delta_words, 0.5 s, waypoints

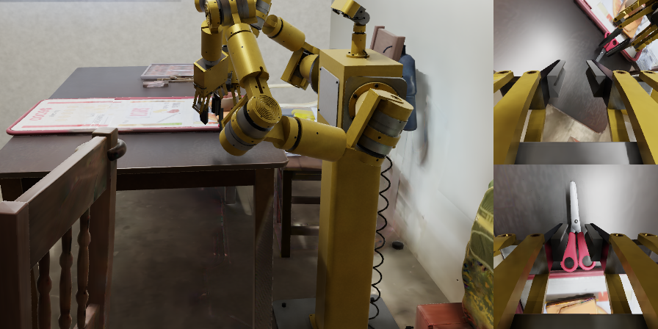R -60 495 1714, 0 99 -14, -100 0 1, 24. L -103 415 1544, -7 79 61, 71 -39 59, 31. Camera 542, 0 34 94, 100 0 0

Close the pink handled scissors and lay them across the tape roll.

R left 31 up 73 away 142 tipnear 1 tipleft 1 close 21 L right 0 tipaway 0 open 2
